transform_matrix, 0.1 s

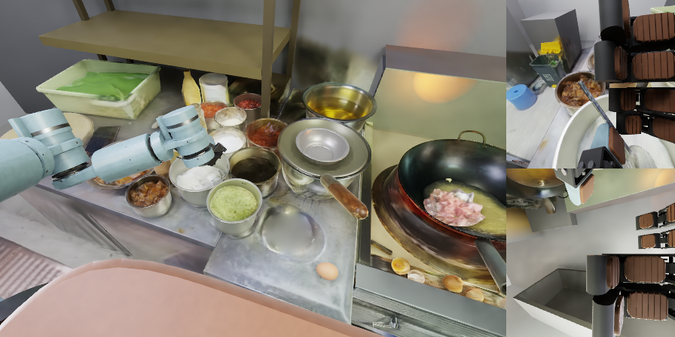R 263 -658 460, 63 -77 6, -58 -53 -62, 75, tips -75 -64 115, -92 -149 119, -71 -164 115, -14 -81 60, 6 -92 53. L 501 372 148, -56 41 -72, 69 71 -13, 3, tips -70 86 96, -67 101 100, -40 96 87, -12 83 61, 8 91 52. Base. Head 18 46. Camera 57 17 671, 66 21 -72, 31 -95 0
right matrix: -0.511 -0.584 0.631 0.263 -0.352 -0.527 -0.774 -0.658 0.784 -0.617 0.063 0.460; gripper: 0.075; thumb: -0.075 -0.064 0.115; index: -0.092 -0.149 0.119; middle: -0.071 -0.164 0.115; ring: -0.014 -0.081 0.060; little: 0.006 -0.092 0.053
left matrix: -0.460 0.688 -0.561 0.501 0.565 0.714 0.413 0.372 0.685 -0.127 -0.717 0.148; gripper: 0.003; thumb: -0.070 0.086 0.096; index: -0.067 0.101 0.100; middle: -0.040 0.096 0.087; ring: -0.012 0.083 0.061; little: 0.008 0.091 0.052
base: 0.000 0.000 0.000
head: 0.312 0.803

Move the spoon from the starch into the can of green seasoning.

right matrix: -0.512 -0.584 0.630 0.263 -0.353 -0.526 -0.774 -0.658 0.784 -0.618 0.063 0.460; gripper: 0.079; index: -0.092 -0.148 0.119; middle: -0.070 -0.164 0.115; ring: -0.014 -0.080 0.059; little: 0.006 -0.092 0.054
left matrix: -0.460 0.688 -0.561 0.501 0.565 0.714 0.413 0.372 0.685 -0.127 -0.717 0.150; gripper: 0.000; ring: -0.012 0.082 0.061; little: 0.008 0.092 0.053
head: 0.311 0.803
